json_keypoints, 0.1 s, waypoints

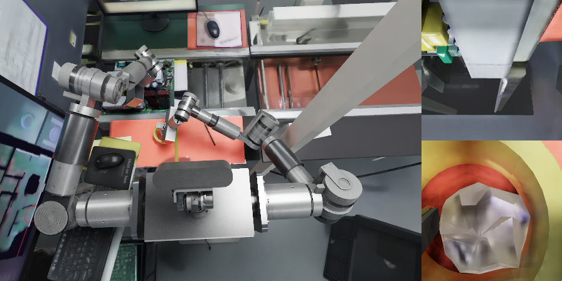R 375 181 138, 15 39 -91, 98 -17 9, 66. L 523 362 220, 1 68 -74, -100 0 -1, 79. Camera -28 -38 1248, 29 0 -96, -4 -100 -1
{"right": {"points": [357.1, 134.8, 247.6, 333.0, 188.5, 134.5, 417.2, 173.9, 142.2]}, "left": {"points": [522.0, 280.9, 308.4, 473.3, 362.2, 219.6, 572.7, 362.3, 220.8]}}

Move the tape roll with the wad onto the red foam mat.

{"right": {"points": [357.9, 135.7, 242.5, 351.2, 184.1, 130.4, 396.8, 176.2, 133.9]}, "left": {"points": [521.2, 280.8, 308.0, 472.4, 361.8, 218.8, 572.4, 361.8, 220.1]}}
